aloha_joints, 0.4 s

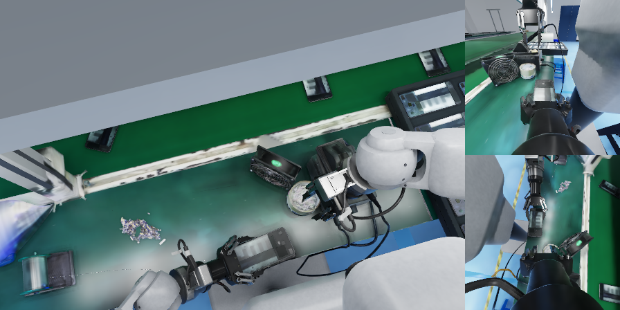R joints -86 -42 71 135 75 -38 -46, 239 -73 149, -5 28 -96, 98 18 0, 40. L joints 141 -12 -69 -143 -36 5 30, 178 53 35, 12 -83 -54, -99 -13 -1, 75. Camera 135 136 1042, 29 -8 -95, -26 -97 0
[2.466, -0.201, -1.206, -2.504, -0.626, 0.095, 0.525, 0.86, -1.505, -0.736, 1.247, 2.354, 1.308, -0.662, -0.807, 0.46]

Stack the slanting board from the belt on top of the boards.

[2.479, -0.174, -1.176, -2.488, -0.614, 0.074, 0.495, 0.39, -1.505, -0.737, 1.247, 2.354, 1.308, -0.662, -0.807, 0.46]
